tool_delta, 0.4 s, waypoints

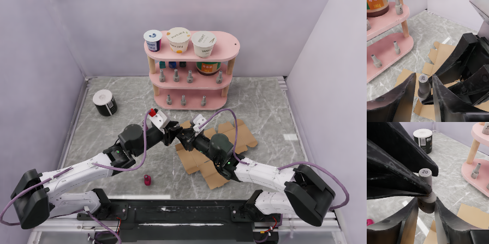R -19 747 438, -78 -1 63, 63 0 78, 25. L -24 699 440, 78 2 63, 63 0 -78, 26. Camera 966, 0 84 54, 100 0 0

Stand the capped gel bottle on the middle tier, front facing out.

R506519502500502501475 L510499441501500500501
